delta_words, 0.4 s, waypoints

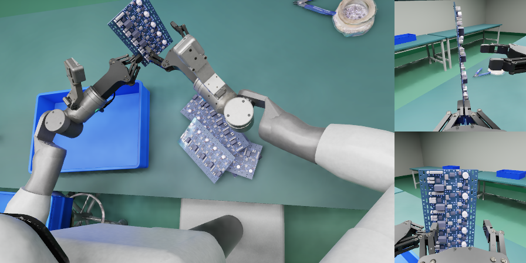R -228 540 351, -66 -8 75, 75 -1 66, 71. L -314 596 346, 75 4 66, 66 -3 -75, 2. Camera 852, -25 94 22, 97 26 0

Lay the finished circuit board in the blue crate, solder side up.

R right 15 near 6 tipaway 0 open 1 L left 52 down 13 near 21 tipaway 7 cw 3 tipleft 17 close 2
